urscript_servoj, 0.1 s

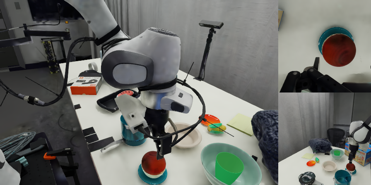R joints 7 8 -21 -144 7 150 -15, 446 -118 122, -3 1 -100, 9 100 1, 88. Camera 237 -435 519, 40 78 -47, 89 -45 0
servoj([0.1216, 0.1421, -0.3693, -2.5052, 0.1228, 2.6239, -0.2581])
rq_move(0)

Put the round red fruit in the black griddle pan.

servoj([0.1189, 0.1719, -0.3664, -2.4813, 0.1374, 2.6577, -0.2610])
